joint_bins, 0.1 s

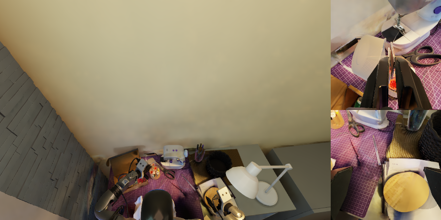R joints 13 -36 -69 -48 14 75 84, 164 -272 198, 74 35 -58, 39 -92 -5, 82. L joints -61 68 -55 -7 -74 24 0, 364 81 137, 63 -60 -49, -68 -73 0, 6. Camera -88 -34 1122, 69 0 -72, -3 -100 -3

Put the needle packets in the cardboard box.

128 128 128 128 128 128 128 255 125 130 129 126 126 132 128 0
